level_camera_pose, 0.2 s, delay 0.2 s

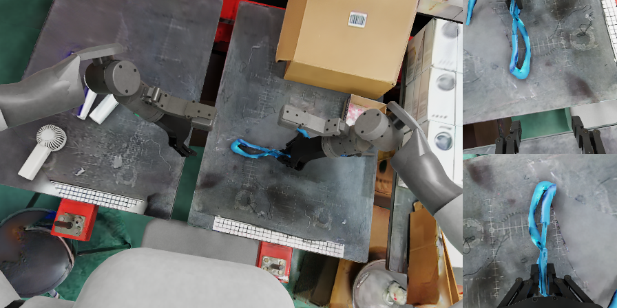R 196 820 214, -54 84 2, 26 14 95, 10. L -12 772 238, 56 81 -16, -28 0 -96, 61. Camera 867, 8 96 25, 100 -9 0
R549705304446584502526514595010 L497693309556581484472500404061

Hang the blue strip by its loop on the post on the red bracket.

R544692309440578484517532593000 L497693309556581484472500404062
